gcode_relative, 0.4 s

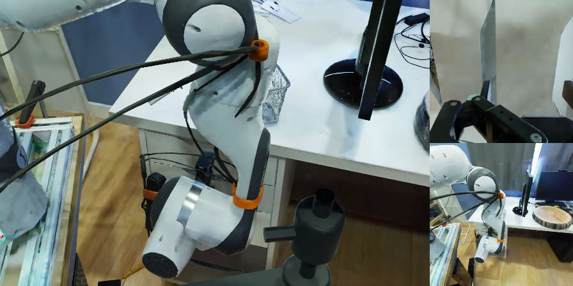R 367 247 -106, 37 89 -26, 10 24 97, 87. Camera 280 -536 708, 9 73 -68, 99 -12 0

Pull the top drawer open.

G91 G1 X-0.2 Y0.4 Z-0.5 A0.0 B0.0 C0.0 S87.6
